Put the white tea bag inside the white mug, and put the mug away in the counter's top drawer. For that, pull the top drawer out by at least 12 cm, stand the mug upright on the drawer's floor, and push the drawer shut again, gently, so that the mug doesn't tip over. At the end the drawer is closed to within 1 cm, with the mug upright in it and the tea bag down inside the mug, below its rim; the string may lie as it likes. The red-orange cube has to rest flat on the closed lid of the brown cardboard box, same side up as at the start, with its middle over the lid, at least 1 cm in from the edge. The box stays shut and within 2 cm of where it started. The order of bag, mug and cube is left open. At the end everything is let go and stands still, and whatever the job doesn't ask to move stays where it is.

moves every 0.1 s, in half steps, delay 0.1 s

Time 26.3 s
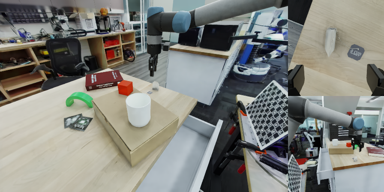C533 R512570412500600500471500404060

R515524504500508500478
R513526503499508502493
R510530503499506502500
R509534502498506499500
R509534502500506500500
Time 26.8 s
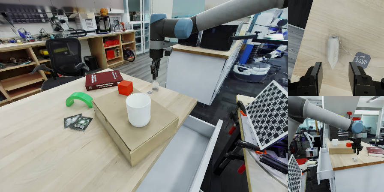C533 R515575413500600500465500406030

R509538502500508500500
R509538502500506500500
R504536501
R503540500
R501542498
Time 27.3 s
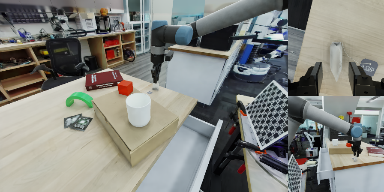C533 R517582413499600501462500407030

R501542498
R501532498
R501522498
R501514498
R501512498498502499470
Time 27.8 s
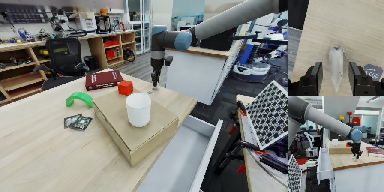C533 R517587413499600501462500407030

R500510500498500499470
R500510500498500499472
R500506500498500499488
R500504500498502499493
R500502500498500499493
